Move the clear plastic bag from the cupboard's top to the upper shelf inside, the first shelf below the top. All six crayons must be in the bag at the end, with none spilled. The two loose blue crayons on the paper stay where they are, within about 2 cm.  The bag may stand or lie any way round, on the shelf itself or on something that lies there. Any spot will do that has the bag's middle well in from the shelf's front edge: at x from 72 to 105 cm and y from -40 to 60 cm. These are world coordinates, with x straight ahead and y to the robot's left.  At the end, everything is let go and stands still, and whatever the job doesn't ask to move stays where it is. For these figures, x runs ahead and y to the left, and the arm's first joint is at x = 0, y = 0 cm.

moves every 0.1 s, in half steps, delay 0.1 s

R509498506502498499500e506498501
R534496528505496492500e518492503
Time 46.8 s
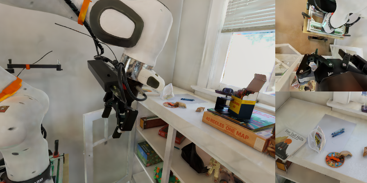C515 R483556352466594505449477583088e388474336

R572490563511490484500e538484507
R614482608520484476500e563474515
R651472651526480470500e591464526
R679466690530476465500e617460540
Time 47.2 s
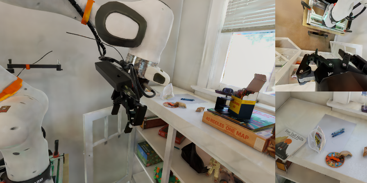C515 R493556361476597510443478579088e392473337

R694460725534472460500e635458555
R644472667524478474500e608470548
R643472689527478471500e615474556
R650466722533480466500e619482567
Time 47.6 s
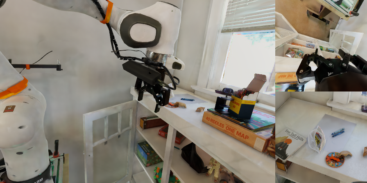C515 R517551391494597523430479569088e406468342

R616470675528484473500e592488553
R614470707529484470500e603494568
R615468735534484467500e608500579
R590474682526488474500e585502565
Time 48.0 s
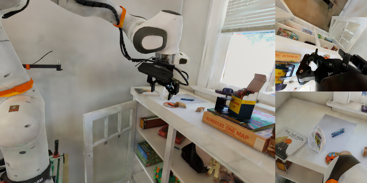C515 R534546421508592538422482560088e419466349

R582480701527488476500e592510577
R577482711529490475500e591516585
R573480728534492472500e591524594
R560490722531494474500e588530596
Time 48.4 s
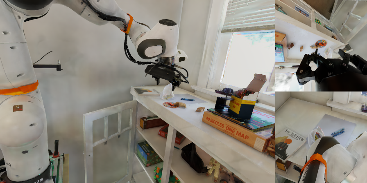C515 R543543447517585551417485554088e429467358

R548498691527498479500e578532588
R540502647521500485500e563530574
R532500598515500490500e543524554
R528496553510500494500e527516532
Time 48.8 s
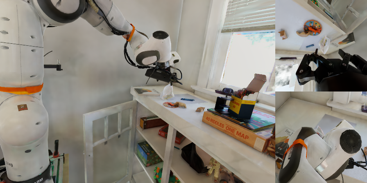C515 R548543479526573563415487551088e439470370

R525492525507500496500
R520490509
R516492507
R511494507
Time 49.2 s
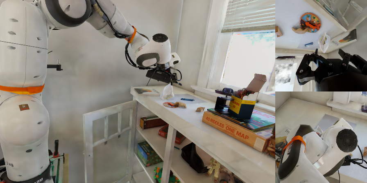C515 R550543483528571564415487551088e442472373

R510496508
R510498508
R507500507
R505500504
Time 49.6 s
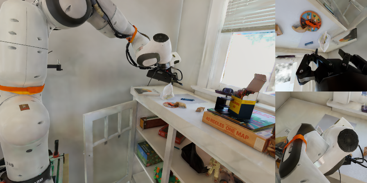C515 R550542483528571565415487550088e442472373

hold
hold
hold
hold
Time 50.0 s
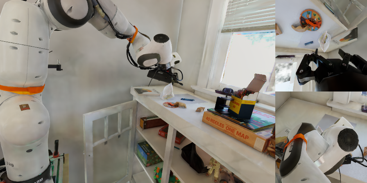C515 R551542484528570565414487550088e443473375

hold
R513522520498502501500e517512520
R542574568498508501500e557544566
R565628613500514500500e589580609
R568646620500516500500e594592618
R554614594501512502500e573576591
R536562558502508503500
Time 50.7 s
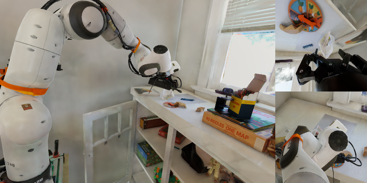C515 R557558495531571563416489554088e451479385

R524508527504506502500
R514478510506504501500
R507474503504504502500
R502484499
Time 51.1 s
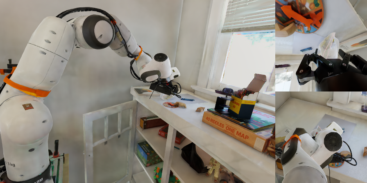C515 R561563501533571563417490555088e456485391

R500494496
R497500495
R494502494
R494502494
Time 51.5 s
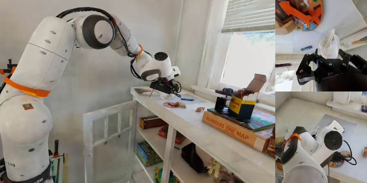C515 R561562501534570563419488557088e456485391

R494502494
R494502494
R494502494
R495502496
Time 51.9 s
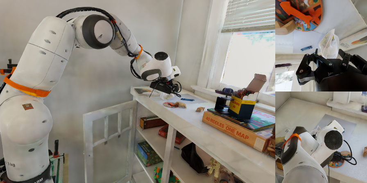C515 R561562501533570563418488557088e456485391

R495504496
R496504498
R496502498
hold
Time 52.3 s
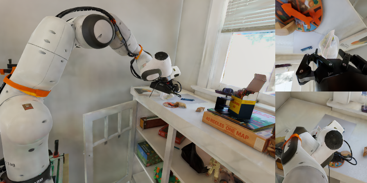C515 R561562501533571563418488556088e455485391

hold
hold
hold
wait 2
R501502502500500500460
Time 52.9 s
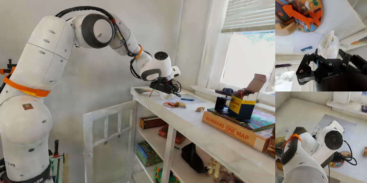C515 R561562500533571562418488556088e455485391

R501502502500500500460
R501502502500500500460
R501500502500500500460
R501500502500500500460
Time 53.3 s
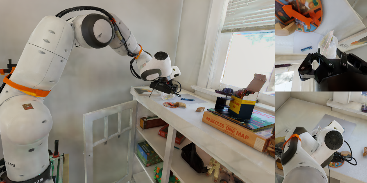C515 R561562500533571562418488556070e455485391

R500500500500500500460
R500492500500500500460
R499486498
R496466493
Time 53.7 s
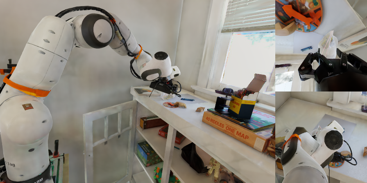C515 R561562501533571562418488556070e455484390

R495448489
R492432484
R492422479
R491444482
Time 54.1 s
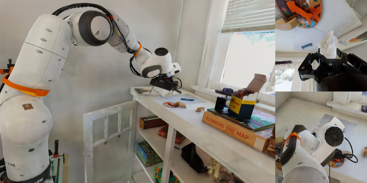C515 R560555500533571563418488556070e454483389

R490468487
R491490494
R495502496
R496504498
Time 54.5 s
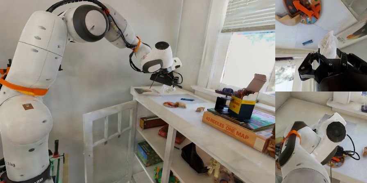C515 R560549498532570563418488556070e452480386

hold
hold
hold
hold
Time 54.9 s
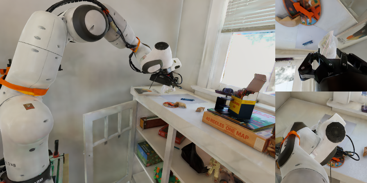C515 R559550498533571562418488556070e451480386

hold
hold
hold
hold
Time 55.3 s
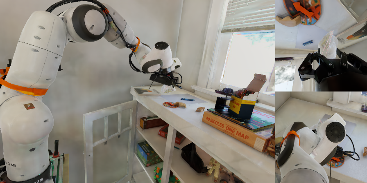C515 R559550498533571562418488556070e451480386

hold
R477498482500504500490
R452496464500508500490
R433492450500512500490
R421486438501514497490
R416486432501514497490
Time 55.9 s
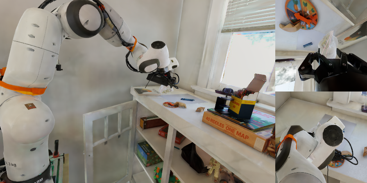C515 R554550494534572561420487559070e447477383

R415488428501514497490
R417490427501514497490
R417492427501514497490
R418492429501512494490
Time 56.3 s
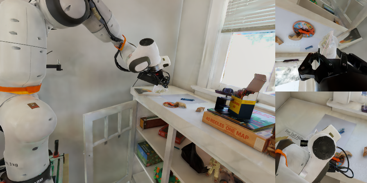C515 R542548486537572558424487564070e438471374

R417492431503510493490
R416492432504510495490
R417492434506508494490
R417492434506508494490
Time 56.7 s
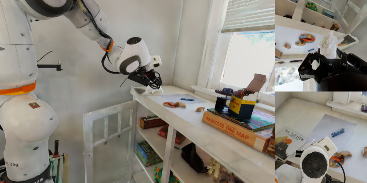C515 R530549476540572556428487568070e430467364

R419494435505508492490
R423494433505508492490
R430512437505508492490
R438528442505508492490
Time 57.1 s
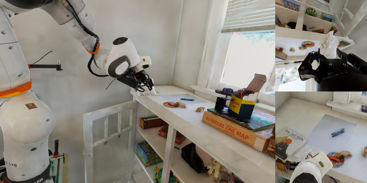C515 R519550469542571556430486570070e422466355

R447538448502508492490
R465556463500506493490
R481566477501504494490
R494572487500502496490
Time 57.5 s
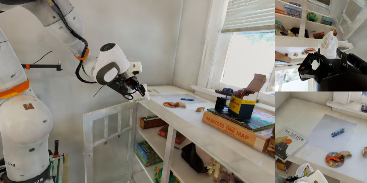C515 R508559460544571554433487573070e415466351

R504580500
R511584510501500497490
R516588514
R518590517499500498490
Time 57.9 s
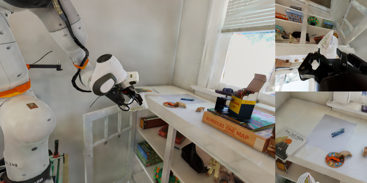C515 R506572457544572553433487573070e421466355

R519592519
R520590521499500498490
R522592520496500500490
R523592521494500501490
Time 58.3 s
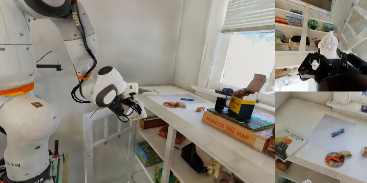C515 R506586456542575551433487574070e430468365

R528588525494500501490
R532588532494500501490
R534592533493500504490
R538592531493500504490
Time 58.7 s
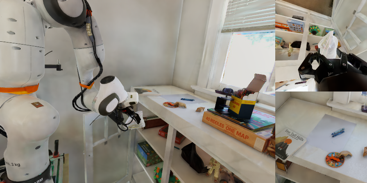C515 R505601456539579547434489574070e437471376

R543594535493500504490
R546594540493500504490
R545594545493500504490
R549594552498500501490
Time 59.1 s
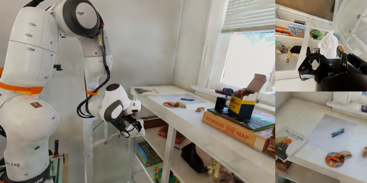C515 R507613456536583542435490575070e443476385

R555594558
R557592561505502497490
R564588569508502495490
R569584573510502494490
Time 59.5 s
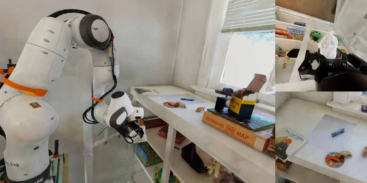C515 R511626460535586538436492576070e451485395

R571582576510502494490
R576576580512502493490
R580570582514502492490
R580566582515502490490
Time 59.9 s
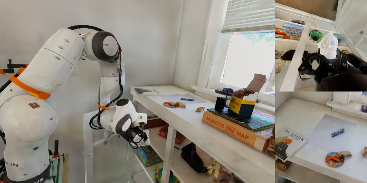C515 R520638468536584539436492576070e458498404

R583562585515504490490
R584558586517504489490
R585554588517506489490
R585550588519506488490
